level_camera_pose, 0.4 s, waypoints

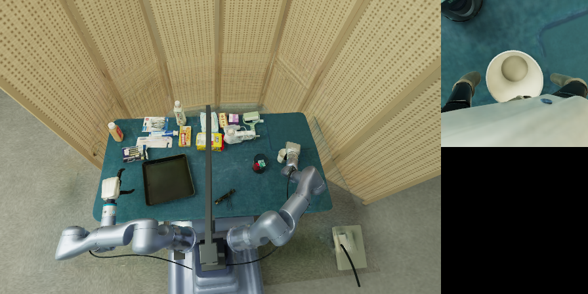R 422 1260 614, -17 98 5, 28 0 96, 96, tips 1 71 145, -6 157 145, -16 79 90, -33 76 77, -52 81 74. L -464 1120 393, 46 61 64, -40 -51 76, 103, tips 3 53 158, 8 145 159, 23 70 97, 37 78 83, 50 83 70. Camera 1333, 1 88 47, 100 -2 0
R606815404483598505528500596096t500500500i500500500m500500500r500500500l500500500 L384780348546561564460449576103t500500500i500500500m500500500r500500500l500500500

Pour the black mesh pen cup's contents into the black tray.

R604807402480598507529500596103
